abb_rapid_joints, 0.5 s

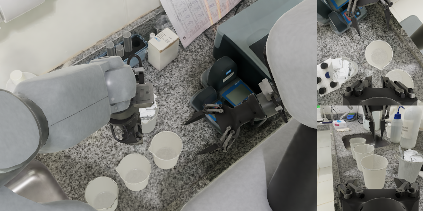R joints 20 -9 -97 132 46 9 -21, 270 -89 85, 31 84 -44, 94 -35 -1, 89. L joints 100 75 -67 -118 -66 13 36, 330 30 143, -4 -20 -98, -84 53 -8, 23. Camera -8 238 1016, 38 -30 -87, -62 -79 0
T_ROB_R: MoveAbsJ [20.1,-8.7,-97.4,132.0,45.9,8.6,-21.1], vmax, fine, tool0;
T_ROB_R: g_MoveTo 88.5;
T_ROB_L: MoveAbsJ [100.1,74.9,-66.5,-118.0,-66.1,12.7,36.0], vmax, fine, tool0;
T_ROB_L: g_MoveTo 23.3;

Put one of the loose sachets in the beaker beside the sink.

T_ROB_R: g_MoveTo 89.4;
T_ROB_L: MoveAbsJ [104.3,78.2,-71.4,-111.7,-59.8,14.3,42.7], vmax, fine, tool0;
T_ROB_L: g_MoveTo 23.8;
